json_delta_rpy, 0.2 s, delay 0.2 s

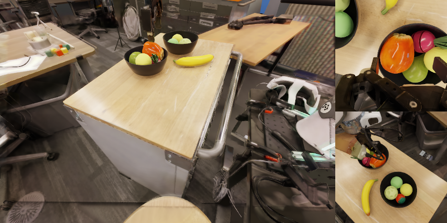R 635 -21 128, 6 -14 -99, -20 97 -15, 87. Camera 370 446 305, 29 -61 -74, -91 -41 -2

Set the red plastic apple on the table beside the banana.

{"arm": {"position": {"x": 5.3, "y": 1.6, "z": -2.4}, "rotation": {"roll": -0.4, "pitch": -0.3, "yaw": -0.9}}}
